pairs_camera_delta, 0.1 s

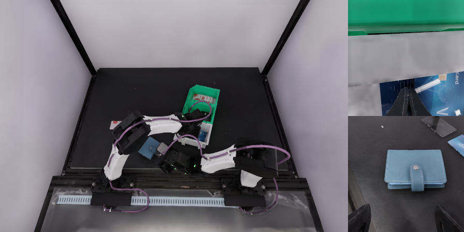R -63 195 924, -67 -7 74, 54 -73 42, 60. L 104 96 1034, 31 27 91, 91 19 -36, 0. Camera 965, -2 -51 -86

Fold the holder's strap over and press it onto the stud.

R: grip=+1 | L: position x=-5 y=-7 z=-6 rotation rx=+0.3 ry=-0.2 rz=+0.3
